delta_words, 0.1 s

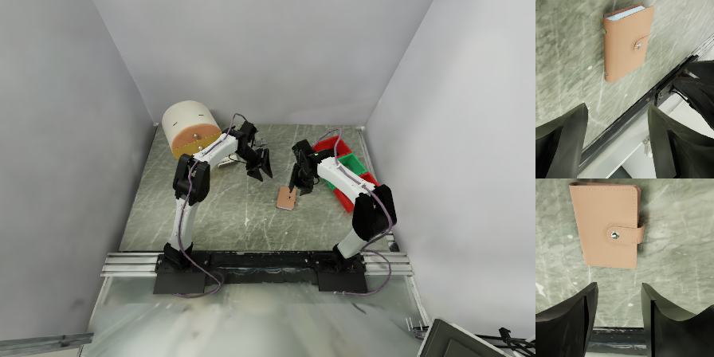R 147 847 461, -12 97 22, 96 17 -22, 39. L 18 846 531, 67 73 -13, 73 -68 -7, 49. Camera 956, 3 85 52, 100 -3 0

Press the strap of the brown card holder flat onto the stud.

R right 15 up 23 near 14 tipaway 2 ccw 1 tipleft 1 open 11 L right 0 open 1
